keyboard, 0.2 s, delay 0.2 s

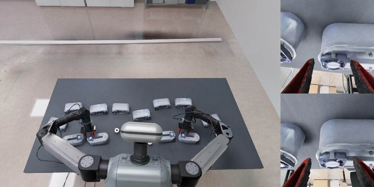R 371 1218 457, -7 92 -39, 99 2 -12, 58. L -360 1218 426, 3 92 -40, 99 3 15, 57. Camera 1303, 2 82 57, 100 -2 0

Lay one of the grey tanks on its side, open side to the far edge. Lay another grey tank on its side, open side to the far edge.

R> f1 L> f1
